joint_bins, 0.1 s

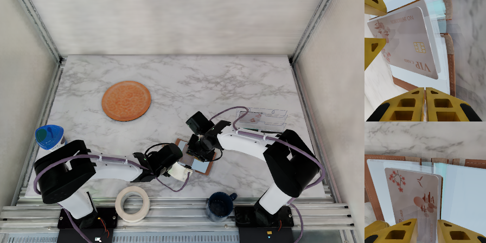R joints 44 94 52 -33 -9 66, 224 -63 31, 10 30 -95, -38 -87 -31, 17. L joints -61 93 38 3 -19 70, 220 9 22, 55 -35 -76, -62 44 -65, 0. Camera -164 -6 944, 51 -2 -86, -1 -100 1

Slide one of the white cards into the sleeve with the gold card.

128 128 128 128 128 128 47 128 130 127 131 128 128 0
